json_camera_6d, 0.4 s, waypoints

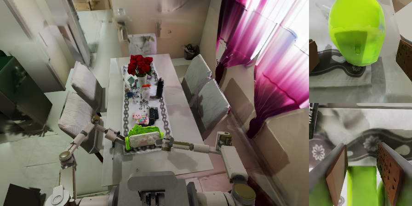R 75 364 1346, -4 40 92, -99 14 -10, 31. L -264 331 1320, 82 52 23, 15 19 -97, 84. Camera 1302, 0 -64 -77
{"right": {"position": [0.075, 0.364, 1.346], "rotation": [0.166, 0.907, -0.386, -0.985, 0.137, -0.101], "gripper": 0.031}, "left": {"position": [-0.264, 0.331, 1.320], "rotation": [0.549, -0.832, -0.081, 0.150, 0.193, -0.970], "gripper": 0.084}}

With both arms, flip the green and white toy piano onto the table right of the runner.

{"right": {"position": [0.072, 0.365, 1.345], "rotation": [0.166, 0.908, -0.385, -0.985, 0.136, -0.106], "gripper": 0.005}, "left": {"position": [-0.244, 0.344, 1.324], "rotation": [0.551, -0.831, -0.077, 0.149, 0.189, -0.971], "gripper": 0.084}}
